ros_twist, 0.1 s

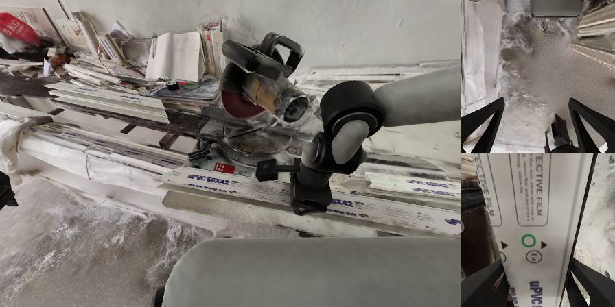R 270 -99 95, -1 0 -100, 97 -23 -1, 59. L 183 480 172, 0 0 -100, -100 1 0, 87. Base. Camera 63 61 468, 70 0 -72, -1 -100 -1

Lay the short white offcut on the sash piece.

right_twist: {linear: {x: 0.029, y: 0.239, z: -0.018}, angular: {x: 0.03, y: 0.01, z: 0.00}}
right_gripper: {position: 0.018}
left_twist: {linear: {x: 0.000, y: 0.000, z: 0.000}, angular: {x: 0.00, y: 0.00, z: 0.00}}
left_gripper: {position: 0.088}
cmd_vel: {linear: {x: 0.000, y: 0.000}, angular: {z: 0.00}}
